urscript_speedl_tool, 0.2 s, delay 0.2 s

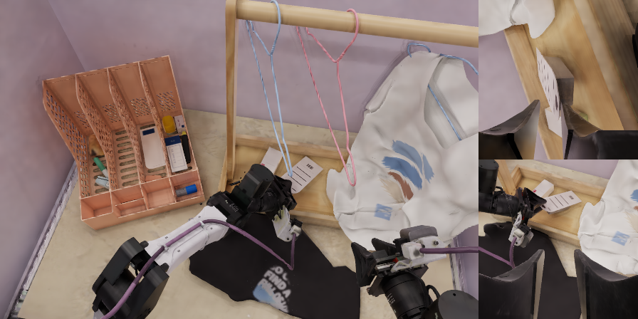R 240 594 139, -19 30 93, 98 1 19, 35. L 140 819 344, 79 55 27, -41 81 -43, 23. Camera 912, 1 88 47, 100 -1 0

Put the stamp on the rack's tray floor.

speedl(in_tool([0.000, 0.000, 0.000, 0.00, 0.00, 0.00]), a=5) # right
rq_move(150) # right
speedl(in_tool([-0.005, 0.019, -0.145, 0.04, -0.35, -0.42]), a=5) # left
rq_move(156) # left
